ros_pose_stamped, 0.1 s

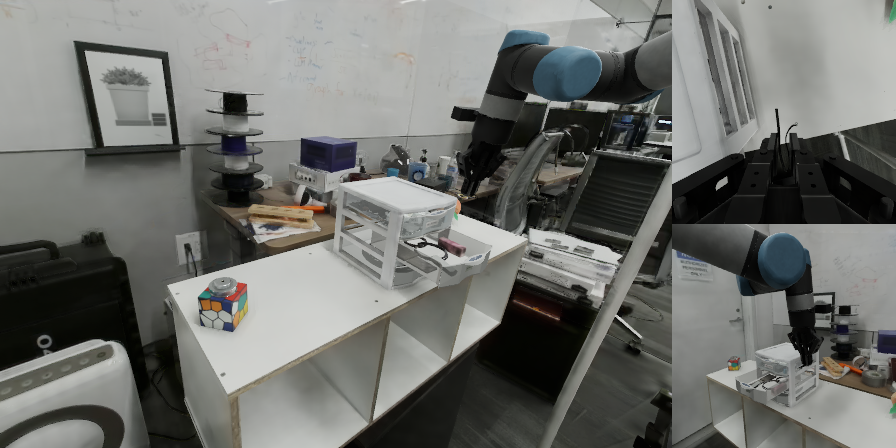R 640 -216 189, 14 -2 -99, -23 -97 -1, 10. Camera 288 477 375, 70 -60 -39, -63 -77 7
pose: {position: {x: 0.6395, y: -0.2164, z: 0.1890}, orientation: {x: 0.991, y: -0.117, z: 0.071, w: 0.001}}
gripper: {position: 0.0105}

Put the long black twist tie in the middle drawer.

pose: {position: {x: 0.6039, y: -0.1595, z: 0.2360}, orientation: {x: 0.996, y: -0.029, z: 0.088, w: 0.001}}
gripper: {position: 0.0001}
